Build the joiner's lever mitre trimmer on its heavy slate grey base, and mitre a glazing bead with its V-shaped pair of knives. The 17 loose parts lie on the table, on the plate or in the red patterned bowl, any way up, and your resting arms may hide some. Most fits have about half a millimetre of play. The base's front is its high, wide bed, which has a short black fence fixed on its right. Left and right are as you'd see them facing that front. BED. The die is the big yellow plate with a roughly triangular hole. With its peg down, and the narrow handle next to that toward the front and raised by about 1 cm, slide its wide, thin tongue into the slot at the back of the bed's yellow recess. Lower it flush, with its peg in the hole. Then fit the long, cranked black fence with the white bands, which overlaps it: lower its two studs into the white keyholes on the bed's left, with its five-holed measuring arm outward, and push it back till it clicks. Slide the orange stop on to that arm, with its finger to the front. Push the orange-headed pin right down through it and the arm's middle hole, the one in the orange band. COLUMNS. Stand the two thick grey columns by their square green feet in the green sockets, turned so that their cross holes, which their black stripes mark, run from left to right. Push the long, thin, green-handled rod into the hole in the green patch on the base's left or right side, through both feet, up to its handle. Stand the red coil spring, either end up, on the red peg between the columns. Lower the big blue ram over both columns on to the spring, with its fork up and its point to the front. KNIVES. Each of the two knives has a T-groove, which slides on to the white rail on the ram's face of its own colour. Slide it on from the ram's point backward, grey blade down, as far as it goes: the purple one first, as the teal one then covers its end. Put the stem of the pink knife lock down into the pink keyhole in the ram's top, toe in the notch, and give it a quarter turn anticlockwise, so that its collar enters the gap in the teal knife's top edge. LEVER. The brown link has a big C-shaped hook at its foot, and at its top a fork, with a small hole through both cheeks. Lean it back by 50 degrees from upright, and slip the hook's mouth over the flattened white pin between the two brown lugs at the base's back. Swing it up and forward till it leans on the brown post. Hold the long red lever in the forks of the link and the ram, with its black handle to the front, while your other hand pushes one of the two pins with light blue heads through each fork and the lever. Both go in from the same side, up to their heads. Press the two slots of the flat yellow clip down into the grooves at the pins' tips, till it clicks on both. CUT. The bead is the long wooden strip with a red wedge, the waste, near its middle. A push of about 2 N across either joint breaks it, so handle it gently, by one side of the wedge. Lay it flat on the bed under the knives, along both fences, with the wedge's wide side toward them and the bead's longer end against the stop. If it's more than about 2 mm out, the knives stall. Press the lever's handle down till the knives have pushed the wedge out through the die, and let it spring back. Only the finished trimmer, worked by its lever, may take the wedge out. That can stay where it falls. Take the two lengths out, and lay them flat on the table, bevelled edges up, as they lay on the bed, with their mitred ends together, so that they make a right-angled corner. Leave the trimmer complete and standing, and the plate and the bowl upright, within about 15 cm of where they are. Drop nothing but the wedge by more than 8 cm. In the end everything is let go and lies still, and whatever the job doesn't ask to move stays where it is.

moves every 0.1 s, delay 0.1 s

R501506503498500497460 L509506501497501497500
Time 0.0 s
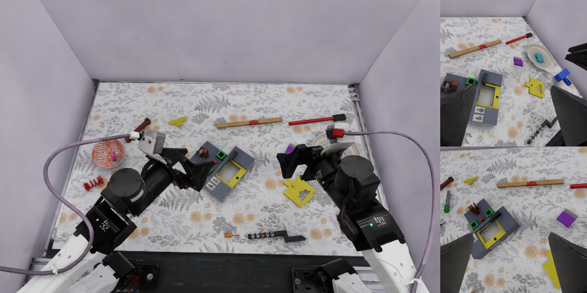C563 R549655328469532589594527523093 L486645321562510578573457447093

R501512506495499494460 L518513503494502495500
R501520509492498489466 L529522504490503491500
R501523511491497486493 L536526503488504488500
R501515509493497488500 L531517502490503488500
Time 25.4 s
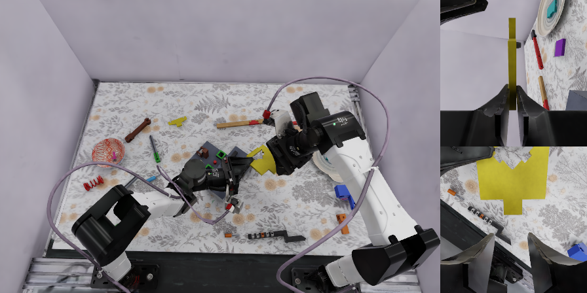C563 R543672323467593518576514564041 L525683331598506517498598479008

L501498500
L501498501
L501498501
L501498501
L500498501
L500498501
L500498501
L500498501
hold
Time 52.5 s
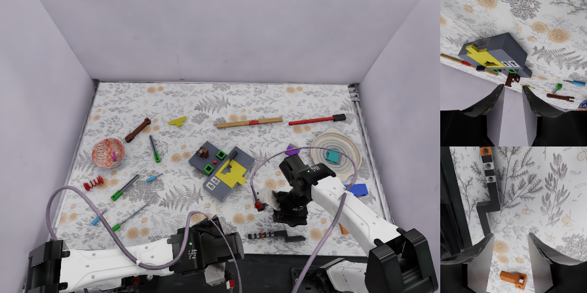C563 R553711293475595480498520598041 L494694289518590540407528477023

R519502465488492499500 L497496492519508517500
R516501469490494499500 L496494497515505512500
R515500472491496499500 L495495498514505512500
R514499475492498499500 L495495499513505511500
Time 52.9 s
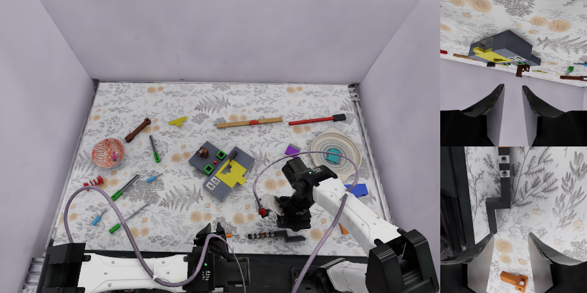C563 R555712290475594475492523597041 L495695285511585551402518490023

R513499476492499498500 L495496498511504510500
R513499476491499498500 L495497497509504510500
R513500476491499497500 L494497498509504510500
R512499478492499498500 L494498498509504510500
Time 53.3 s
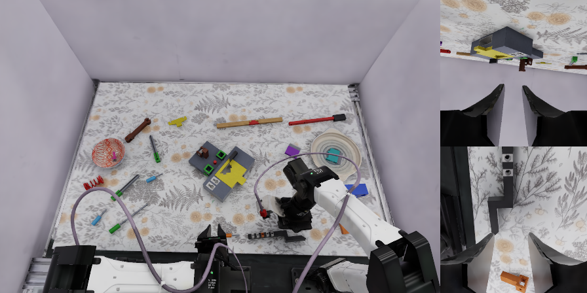C563 R556712289475593474491525597041 L495695284507582557401511495023

R508498483494499498500 L494499498508505510500
R504498490496499499500 L494498499507504509500
R502499495 L493498500507504509500
R501500498 L493498500506503508500
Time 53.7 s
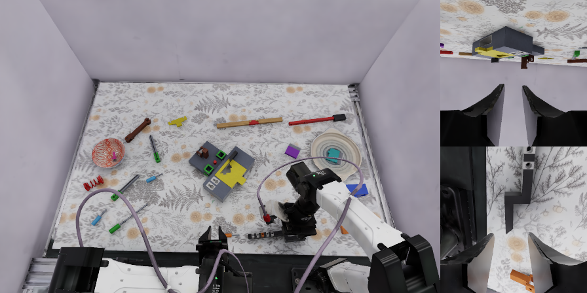C563 R558712284477592469490530595041 L496696283504580560400507499023

L493497500506503507500
L493496501505502506500
R499501502 L493496501505502505500
R499501502 L493496501504502505500
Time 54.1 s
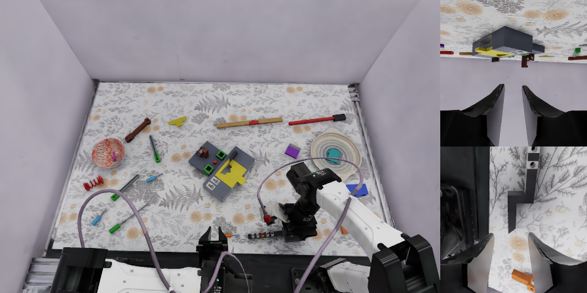C563 R558711284477592468490531595041 L495697283503579561400505500023

R499501502 L494496501504502505500
R499501502 L494497501503502504500
R499501502 L495498501503501504500
R499501502 L497499501
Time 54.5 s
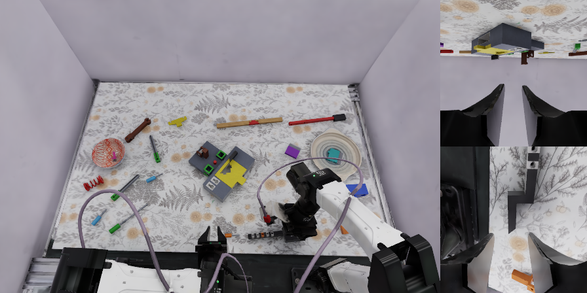C563 R558711284477592467490531595041 L495696283502577563400502501023

L498500500
hold
hold
hold
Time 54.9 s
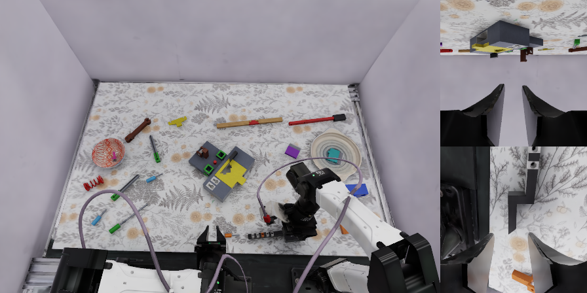C563 R558712284477592467490532594041 L494695284501576565400500501023

R499500502
hold
hold
hold
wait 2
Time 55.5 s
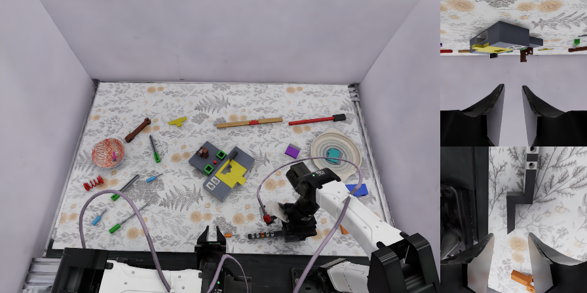C563 R558712284477592468490531595041 L494695284501576565400499501023

hold
R498505498501500500493
R497510496501501500493
R496515494501501501495
R497518491
R496517491
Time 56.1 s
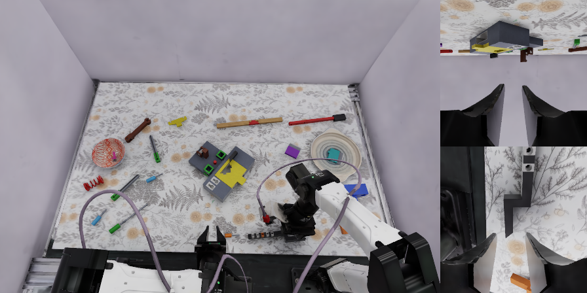C563 R558714284476592469491530595035 L494695284501576565400499502023

R495515493
R496512495
R496511495
R497511495
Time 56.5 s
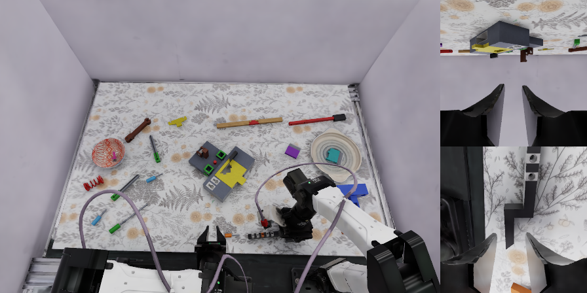C563 R557718282475592469491529595035 L494695284501576565400499502023

R497511494
R498510493
R498510493
R499508493
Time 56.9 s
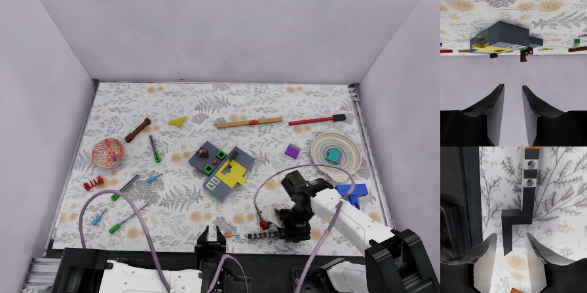C563 R556720282475592470491529595035 L494695284501576565400499502023

R499507494
R500505495
R500504494
R501504493
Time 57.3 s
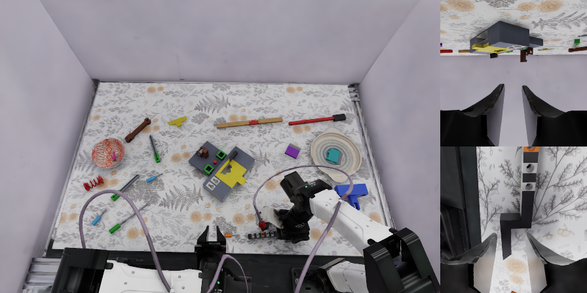C563 R555721282475592471491528596035 L494695284501576565400499502023

R501504493
R501503494
R500501498
hold
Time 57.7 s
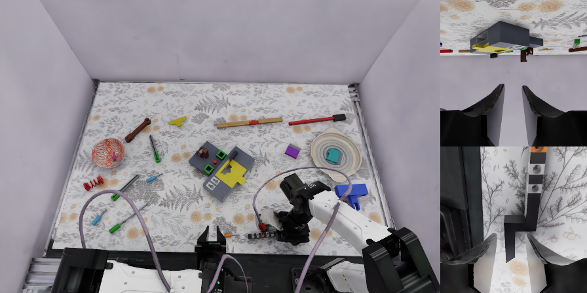C563 R555722280475592469491530595035 L494695284501576565400500502023

hold
hold
R500500500500501500466
R500500500500501500466
R500500500500501500477
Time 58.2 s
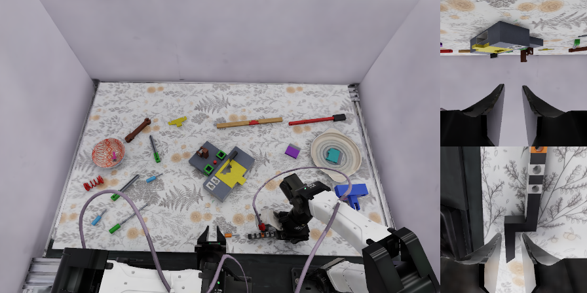C563 R555722280475592469491530595018 L494695284501576565400500502023

R500500500500500500490
R500500500500500500490
R500500500500500500490
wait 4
R500495500
R500490500
R500483500
R500476500
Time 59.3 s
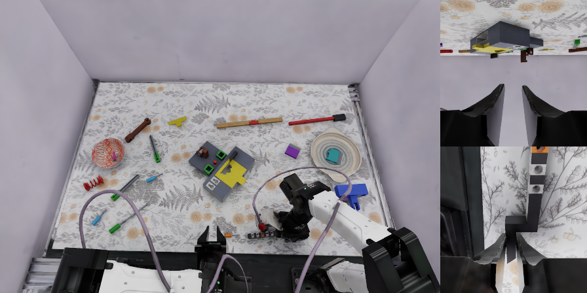C563 R555722280475592469492530595012 L494695283501577564400500501023

R499472503
R498472505502499501490
R497476506501498500490
R496480507501497500490
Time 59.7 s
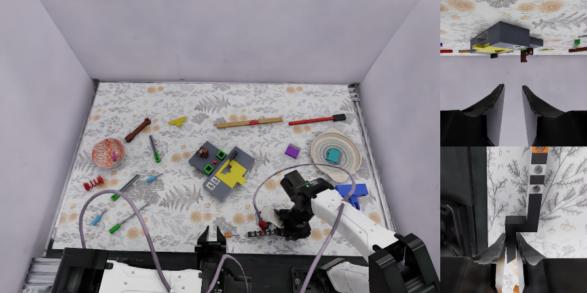C563 R555717281475592470492529595012 L494695283501577564400500501023

R491481512502495500490
R488482517502493501490
R483481524503490501490
R480480530504488501490
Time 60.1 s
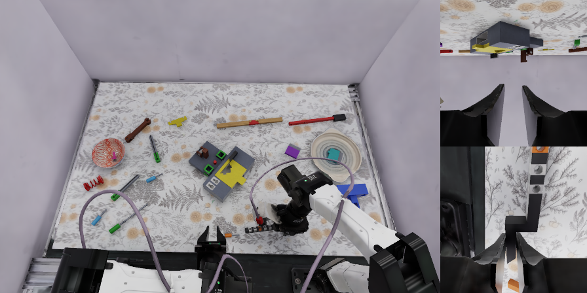C563 R552713285475592470488528595012 L494695283501577564400500501023

R475480533505486502490
R473480534506484501490
R476482530505485501490
R475483529506484501490
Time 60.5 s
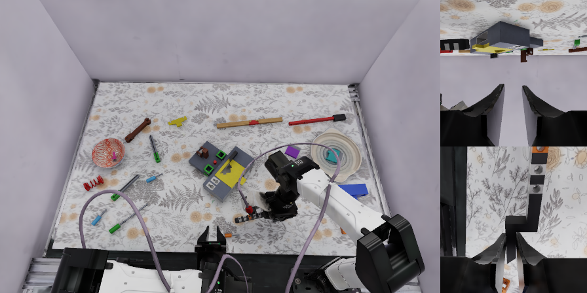C563 R543709295476593472478523595012 L494695283501577564400500501023

R474484529506484500490
R471484531506483500490
R481487522505487500490
R480488521505487500490
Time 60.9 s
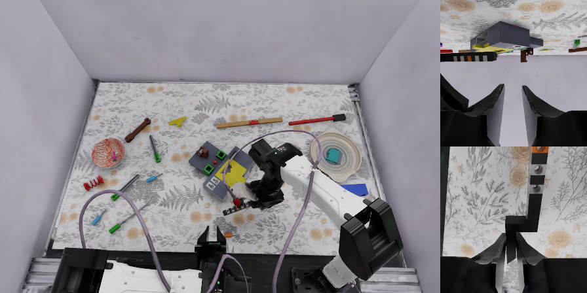C563 R533706305477594473465518592012 L494695283501577564400500501023

R479488520505486500490
R471487525507485500490
R465489527507483501490
R466490524507483501490
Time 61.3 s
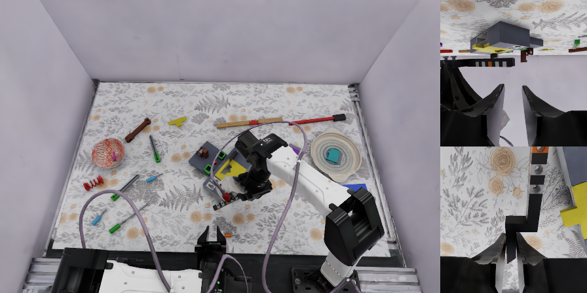C563 R525704311478594474455514588012 L494695283501577564400500501023

R471490521506484500490
R470491519507484500490
R468492518507483500490
R476493514506486500490
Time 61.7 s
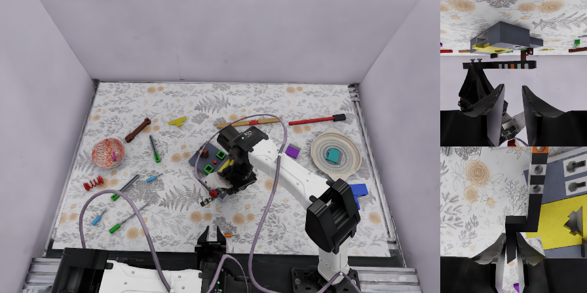C563 R514703318480595476443509582012 L494695283501577564400500501023

R476494513506486500490
R477495511506487500490
R474494512506486501490
R472496511506486501490
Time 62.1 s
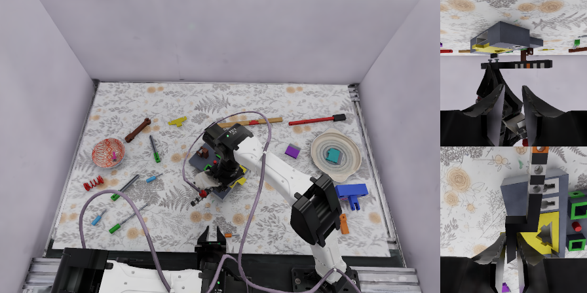C563 R504703321481595477434504575012 L494695283501577564400500501023

R477497508506487500490
R481497507505488500490
R490495506505491500490
R492495506504493500490
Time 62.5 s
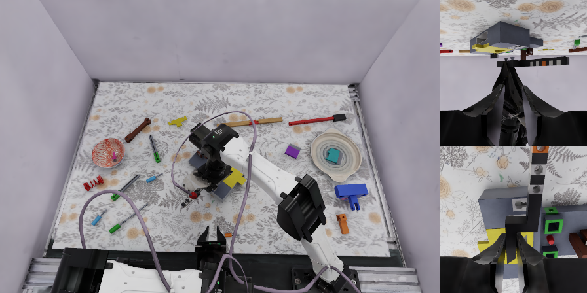C563 R496705323481596478427501568012 L494695283501577564400500501023

R493496505505493500490
R494496506504494500490
R495500505504495499490
R497501506504496500490
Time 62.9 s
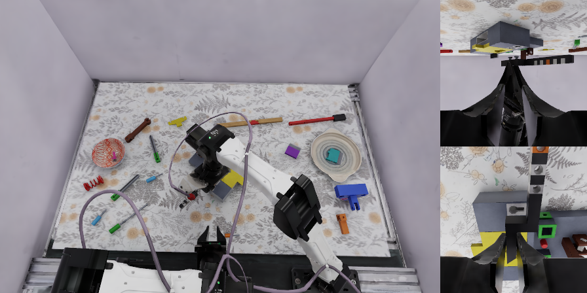C563 R494705323482596478424500565012 L494695283501577564400500501023

R499500506504496500490
R499501506504497500490
R499504506504497500490
R500504506504497500490
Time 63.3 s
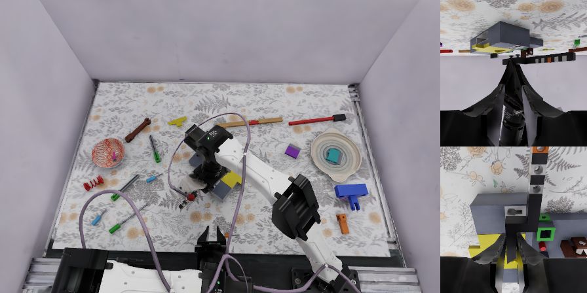C563 R493706323482596478424500565012 L494695283501577564400500501023

R500504506504497500490
R499503506504497500490
R499501506504497500490
R499500506504497500490
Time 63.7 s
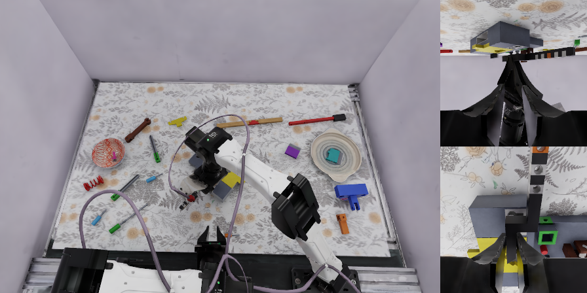C563 R493709323482596478424501565012 L494695283501577564400500501023

R500499505504497500490
R500499505504497500490
R500499505504497500490
R499497505504497500490
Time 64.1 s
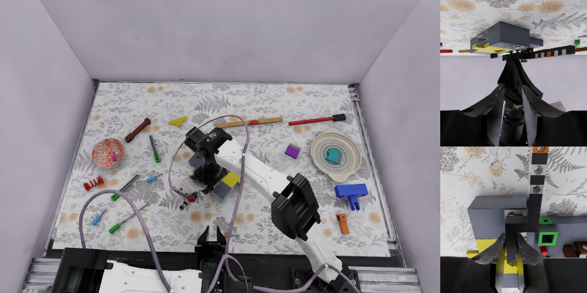C563 R493709323483596478424501565012 L494695283501577564400500501023

R499497505503497500490
R500497503502498500490
R500496503
R499496502
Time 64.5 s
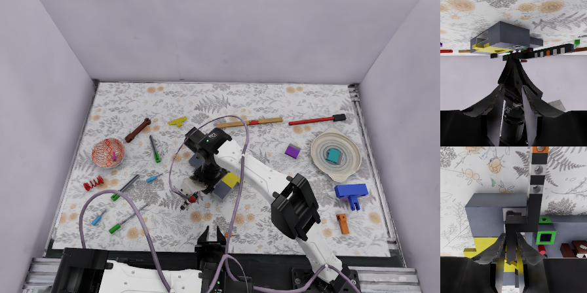C563 R493709324484597480422500563012 L494695283501577564400500501023

R499496501
R499496501
R499497501
R500498500
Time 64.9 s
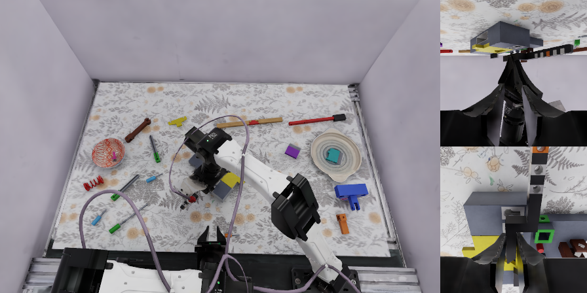C563 R493709325483597481422499562012 L494695283501577564400500501022

hold
R502501499
R502501498
R502501498
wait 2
R502502499
R503503499499501501490
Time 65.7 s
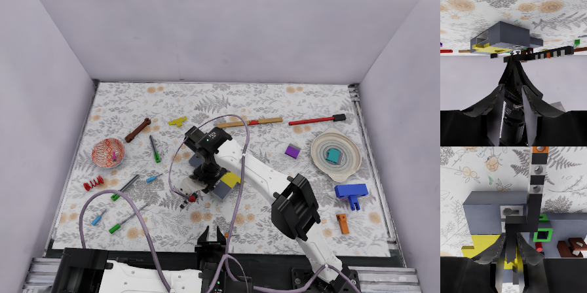C563 R493708325483597481422499562012 L494695283501577564400500501022

R503504498498501501490
R503505497
R499500499499500503490
R498498499499500504490
R497497501500500504490
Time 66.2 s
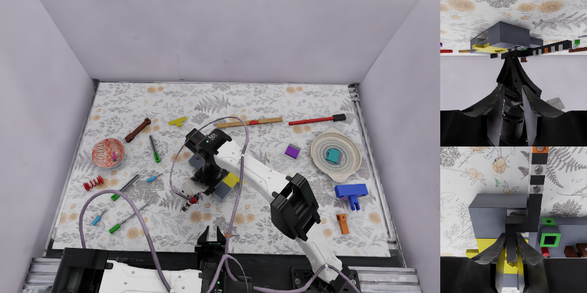C563 R494711323485597479422502562012 L494695283501577564400500501022

R496496500500500504490
R496496501501500504490
R496496501501500504490
R497495501501500503490
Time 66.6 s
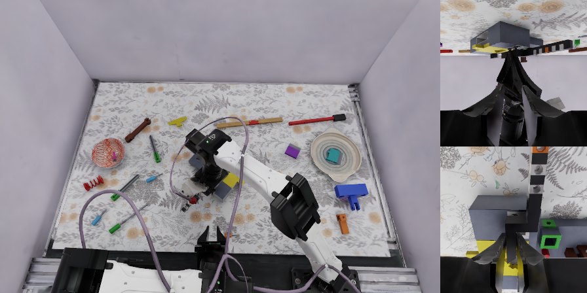C563 R494711323485596478422502562012 L494695283501577564400500501022

R497494502501500503490
R498495502
R499495502
R500495501
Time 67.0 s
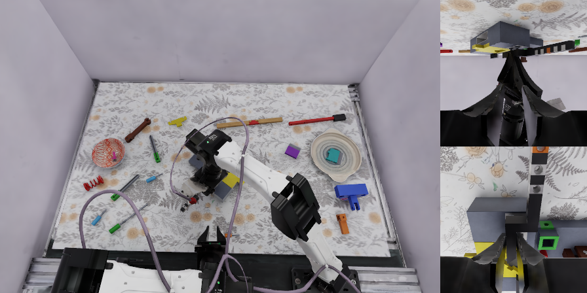C563 R493711323483596478422500562012 L494695283501577564400500501022

R501497501
hold
R502501501
R502502500
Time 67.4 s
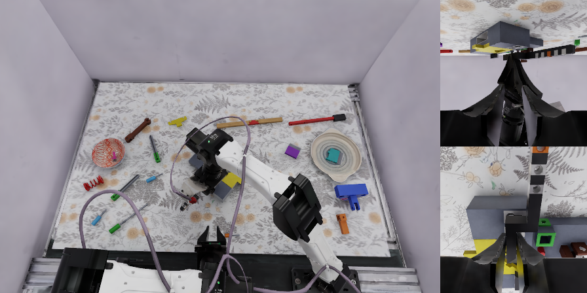C563 R493709323481596479422498562012 L494695283501577564400500501022

hold
hold
hold
hold
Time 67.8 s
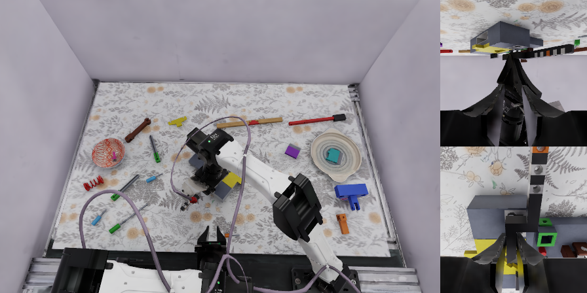C563 R494710323482596479422499563012 L494695283501577564400500501022

hold
R500501501
R501501502
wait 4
R501502501
R501503501
R500504500
R500504500
R500505500
R500505500
R500506500
R500506500
R500506500
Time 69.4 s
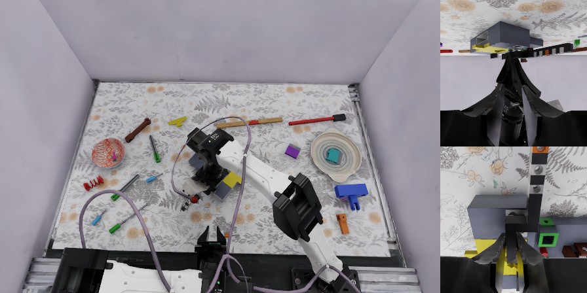C563 R494710323482596479422499562012 L494695283501577564400500501022

R500506500
R500506500
R500506500
R500506500
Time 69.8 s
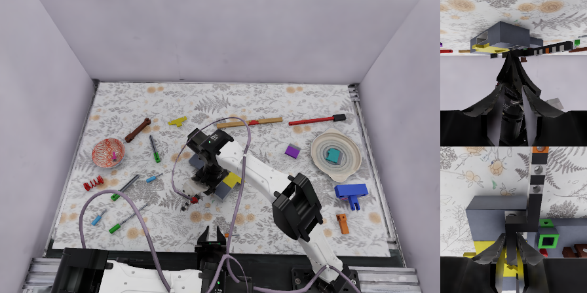C563 R494711323482596479422499562012 L494695283501577564400500501022

R500506500
R500506500
R500504500
R501504500
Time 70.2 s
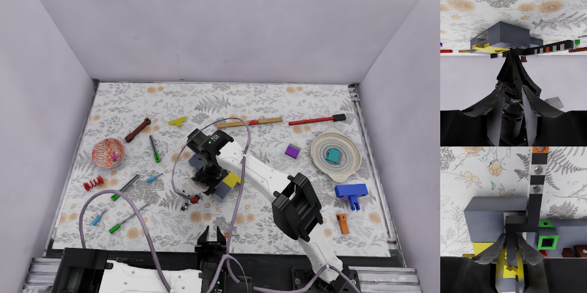C563 R494712324481596479422498562012 L494695283501577564400500501022

R501504500
R501504500
R500503500
R500502500
R501502500
R500502500
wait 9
R500502500
R500503500
R500504500
R500504500
R500504500
R500504499
R501504499
R501504499
R501504499
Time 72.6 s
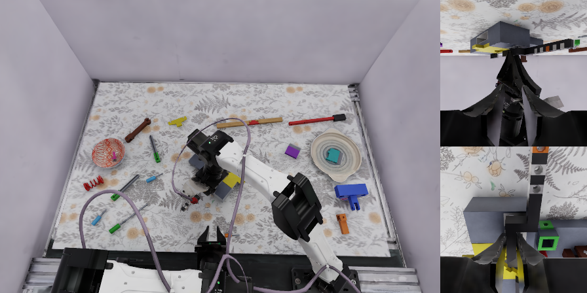C563 R494712324481596479422498562012 L494695283501577564400500501022

R501503500
R501502500
hold
hold
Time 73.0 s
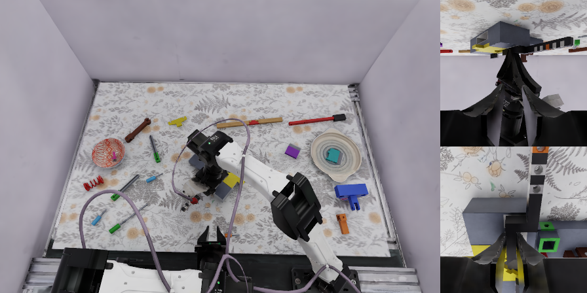C563 R494713324482596479422499562012 L494695283501577564400500501022

hold
R501502500
R502504499501501500490
R503506498
R505508497
R505510497
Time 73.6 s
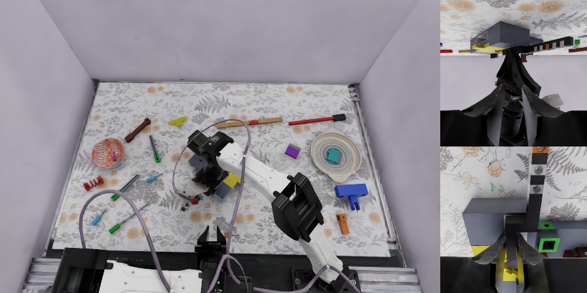C563 R494713324481596480422497562012 L494695283501577564400500501022

R505512497500501500490
R503512498500500500490
R500511500500500500490
R497510502501500500490
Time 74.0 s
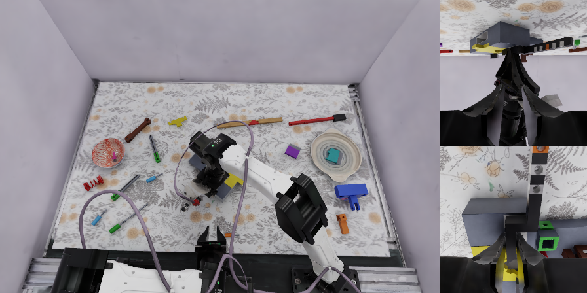C563 R494713324478596482422494562012 L494695283501577564400500501022

R496510503501500501490
R494509505502500502490
R492508507502500503490
R490507509503499503490
R488507511504499504490
R487505513505500505490
R486503516506500505490
R485502518507500506490
R484500519507500507490
R482499521508500507490
R481498521509500508490
R480496523509500508490
R479495525510500509490
R477493527511500509490
R476492529512500510490
R473491530512499511490
R470489530513499512490
R468488531513498513490
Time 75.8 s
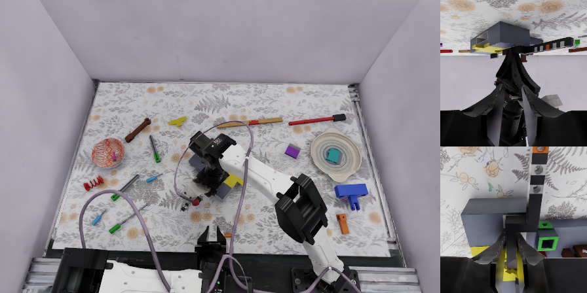C563 R494713324478596482422494562012 L494695283501577564400500501022

R465487532514498514490
R463485533515498515490
R461484534515498516490
R459483536516497517490
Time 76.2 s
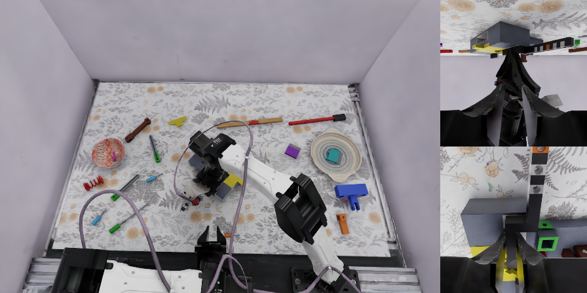C563 R493713324478596482422494563012 L494695283501577564400500501022

R457481538517497518490
R455480539518497519490
R452478540518497520490
R451478541519497520490
